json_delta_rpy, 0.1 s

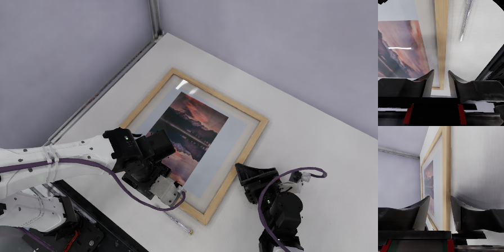R 401 -25 45, 69 62 -36, -1 -49 -87, 59. L 224 214 49, 4 -12 -99, -100 0 -4, 43. Camera 137 -6 756, 37 26 -89, 57 -82 0

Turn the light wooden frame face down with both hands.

{"right": {"position": {"x": -0.3, "y": 0.3, "z": 0.0}, "grip": 0.68}, "left": {"position": {"x": 0.0, "y": -0.2, "z": -3.2}, "rotation": {"roll": 0.1, "pitch": 0.6, "yaw": 0.1}, "grip": 0.48}}
